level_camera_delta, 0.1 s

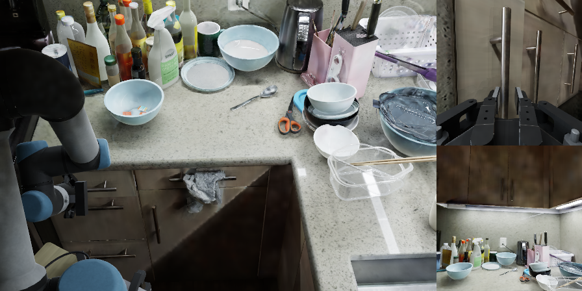R -422 1098 888, 7 69 72, 3 72 -70, 21. Camera 1013, 0 71 70, 100 0 0

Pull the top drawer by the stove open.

R505501464477498501501
